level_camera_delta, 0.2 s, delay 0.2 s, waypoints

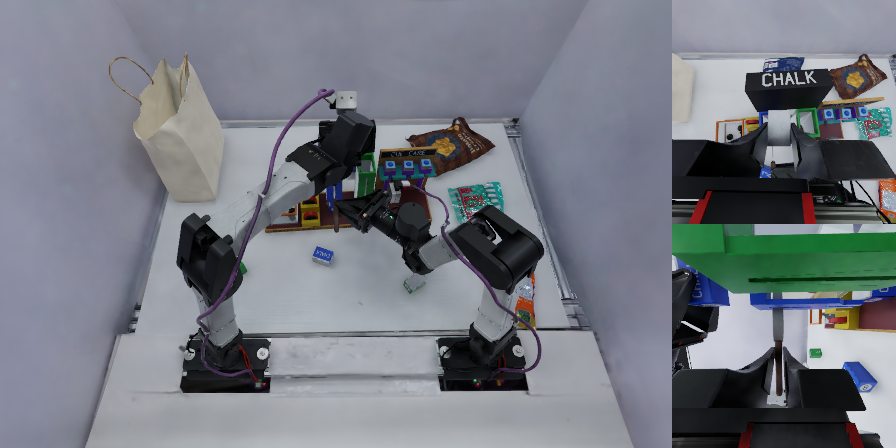R 8 781 499, -76 0 65, -1 100 -1, 12. L 11 682 591, 4 49 87, 100 -5 -2, 32. Camera 954, 0 87 49, 100 0 0

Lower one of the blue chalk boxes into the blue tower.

R500500500500499500488 L482513508503490502487
